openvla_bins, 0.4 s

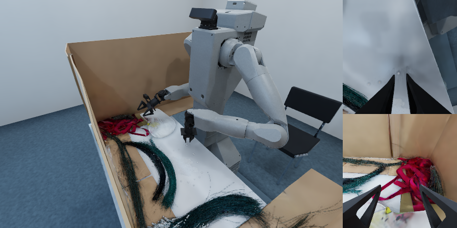R -223 -15 1240, -76 61 -23, -58 -46 68, 89. L 111 182 1123, 0 80 60, 100 -2 2, 25. Camera 821, 0 -83 -56

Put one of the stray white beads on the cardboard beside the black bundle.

128 128 128 128 128 128 252 127 130 128 128 128 128 71
